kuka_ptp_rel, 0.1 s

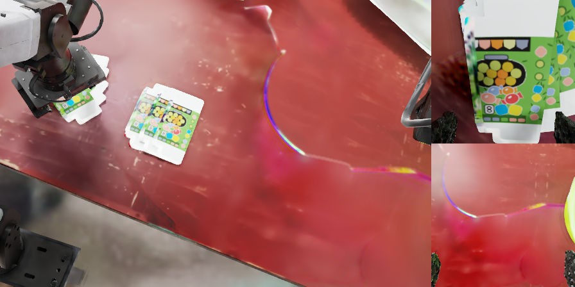R joints -13 77 100 -85 -6 -13, 274 -266 311, 47 0 -88, 2 -100 1, 94. L joints 0 88 49 -44 -3 -54, 264 234 34, 11 5 -99, 81 -59 6, 74. Camera -1 -2 705, 37 -3 -93, 30 -94 15

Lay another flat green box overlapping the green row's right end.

L: PTP_REL {A1 -0.06, A2 0.23, A3 0.13, A4 -0.09, A5 -0.05, A6 0.03}
L: GRIP(74.8)
